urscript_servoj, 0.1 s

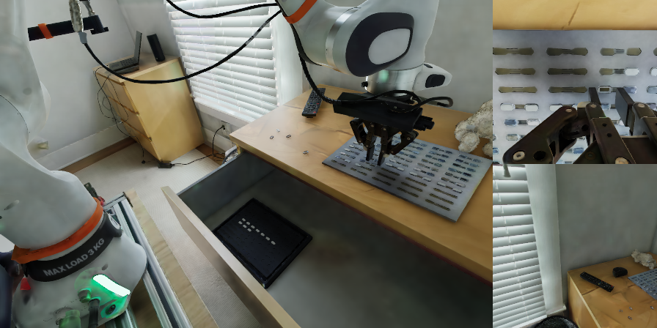R joints -20 31 3 -112 -3 143 -20, 594 -187 29, 1 0 -100, -7 100 0, 23. Camera 121 -403 407, 40 69 -60, 79 -60 -16
servoj([-0.3559, 0.5355, 0.0529, -1.9486, -0.0463, 2.5005, -0.3569])
rq_move(188)

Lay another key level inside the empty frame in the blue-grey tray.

servoj([-0.3564, 0.4601, 0.0537, -1.9505, -0.0434, 2.4112, -0.3555])
